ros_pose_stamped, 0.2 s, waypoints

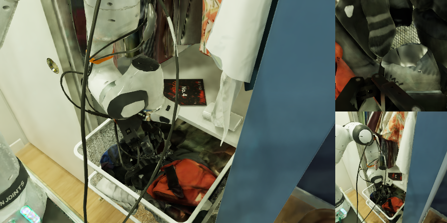R 414 -56 -103, 5 1 -100, 43 90 3, 72. Camera -28 -469 653, 56 44 -70, 62 -78 0
pose: {position: {x: 0.4144, y: -0.0560, z: -0.1033}, orientation: {x: 0.222, y: 0.975, z: 0.008, w: 0.022}}
gripper: {position: 0.0717}

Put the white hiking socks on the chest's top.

pose: {position: {x: 0.4125, y: -0.0549, z: -0.0813}, orientation: {x: 0.194, y: 0.981, z: 0.008, w: 0.022}}
gripper: {position: 0.0333}
